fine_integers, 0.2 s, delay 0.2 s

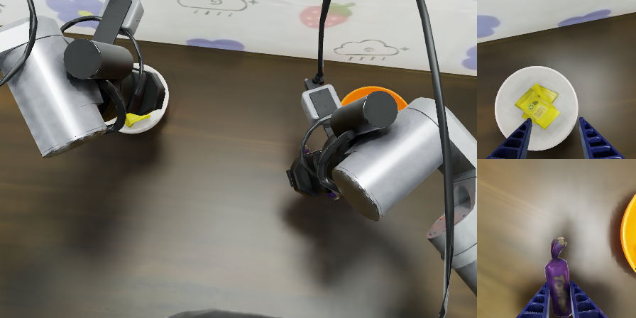R 417 -76 63, 29 23 -93, 46 -89 -7, 21. L 487 190 132, 49 -9 -87, -18 -98 0, 47. Camera 133 4 880, 33 4 -94, 12 -99 0
41688,-7605,6300,-28599,-6749,-5113,2110,48705,18966,13157,29771,-2647,7944,4694

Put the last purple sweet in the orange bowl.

43656,-9240,8064,-29229,-2306,-5272,0,48692,18988,13157,29767,-2638,7936,4836
